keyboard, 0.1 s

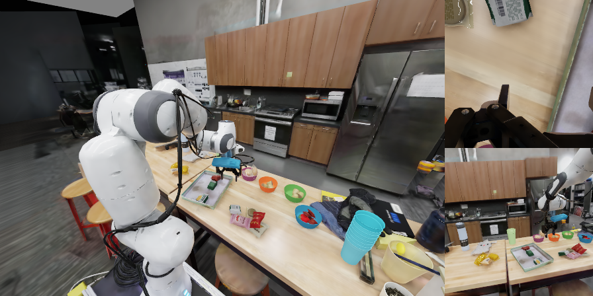R 12 549 701, 1 100 -2, -96 2 28, 79. Camera 701, -2 44 90, 100 5 0

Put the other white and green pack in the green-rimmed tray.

> d4 r2 s11
